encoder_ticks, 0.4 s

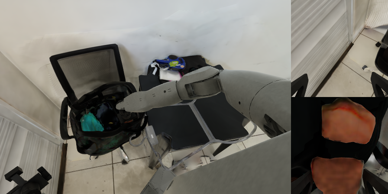R joints -39 -39 79 72 -126 -22 -57, 518 -239 -54, 4 -9 -100, -37 -93 7, 67. L joints -6 9 -1 -98 0 41 1, 589 282 112, 77 6 -64, -4 -99 -14, 89. Torso joints -240. Base. Head -49 57. Camera 186 -6 838, 34 -42 -84, -76 -65 1
1610,1602,2942,2871,613,1793,1404,67,1975,2149,2042,936,2047,2516,2056,89,-240,0,0,2048,1485,2701

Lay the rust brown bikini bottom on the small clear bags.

1594,1510,2913,3030,611,1809,1404,26,1975,2149,2042,936,2047,2516,2056,89,-240,0,0,2048,1486,2701
